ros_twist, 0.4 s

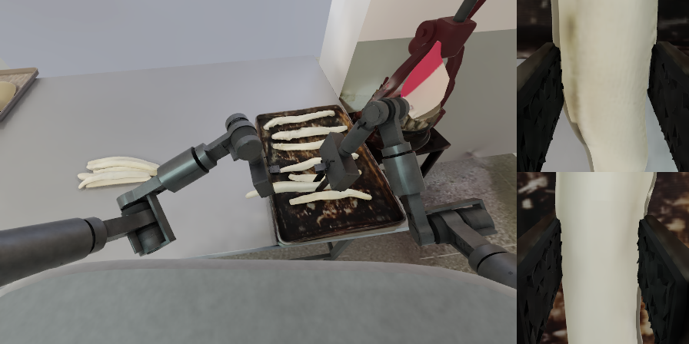R 492 -197 149, -2 24 -97, 100 9 0, 28. L 483 -28 145, 6 -27 -96, -98 -19 -1, 32. Base. Camera 63 -2 808, 59 2 -81, 1 -100 -1

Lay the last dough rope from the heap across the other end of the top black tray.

right_twist: {linear: {x: 0.000, y: 0.000, z: 0.000}, angular: {x: 0.00, y: 0.00, z: 0.00}}
right_gripper: {position: 0.025}
left_twist: {linear: {x: 0.000, y: 0.000, z: 0.000}, angular: {x: 0.00, y: 0.00, z: 0.00}}
left_gripper: {position: 0.030}
cmd_vel: {linear: {x: 0.004, y: -0.048}, angular: {z: -0.091}}
